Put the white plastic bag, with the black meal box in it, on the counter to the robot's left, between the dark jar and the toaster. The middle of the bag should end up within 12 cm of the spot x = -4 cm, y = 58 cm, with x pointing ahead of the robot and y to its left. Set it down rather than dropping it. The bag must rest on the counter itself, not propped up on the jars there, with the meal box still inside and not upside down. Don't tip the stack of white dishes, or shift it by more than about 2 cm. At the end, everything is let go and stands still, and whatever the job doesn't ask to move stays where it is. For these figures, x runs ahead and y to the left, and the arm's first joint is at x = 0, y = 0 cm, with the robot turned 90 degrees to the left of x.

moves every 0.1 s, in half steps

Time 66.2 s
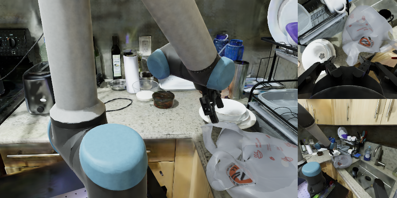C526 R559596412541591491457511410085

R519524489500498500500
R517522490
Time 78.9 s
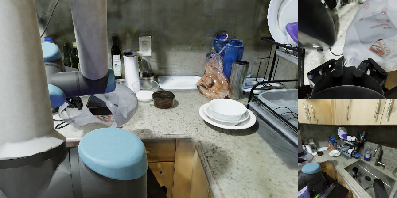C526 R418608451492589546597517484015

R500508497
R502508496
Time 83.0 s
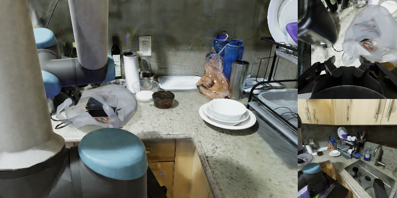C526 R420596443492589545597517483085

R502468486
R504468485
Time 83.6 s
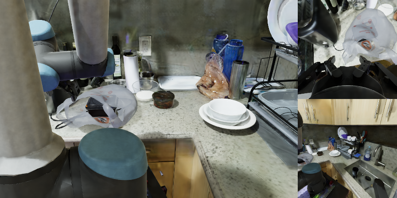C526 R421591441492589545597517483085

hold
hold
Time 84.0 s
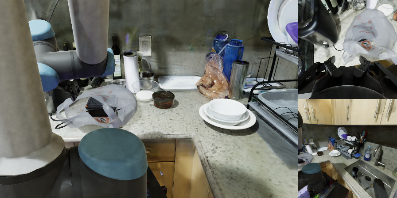C526 R420591441492589545597517484085

hold
hold
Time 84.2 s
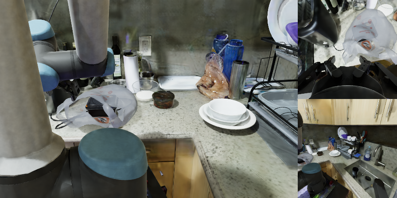C526 R420591441492589545597517484085

hold
hold
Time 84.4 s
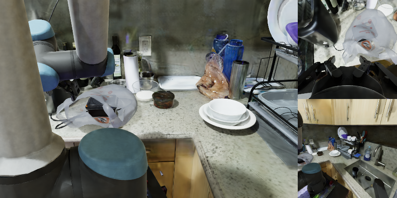C526 R420591441492589545597517484085

hold
hold
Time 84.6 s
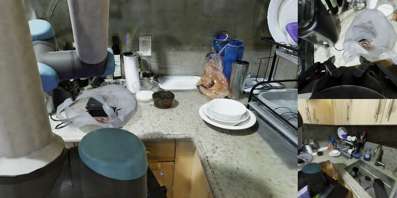C526 R420591441492589545597517484085

done
